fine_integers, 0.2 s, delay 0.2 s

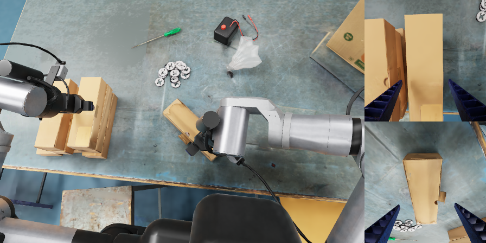R 342 50 110, 14 16 -98, -76 65 0, 103. L 388 462 180, 34 2 -94, 4 -100 0, 85. Camera 135 29 870, 31 13 -94, 10 -99 -10
34183,5035,11017,-12323,26758,1354,10340,38796,46189,18030,-30859,-650,-5353,8488

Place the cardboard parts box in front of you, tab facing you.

34692,4770,5873,-12443,26690,1373,10340,38785,46206,18009,-30870,-638,-5374,8546
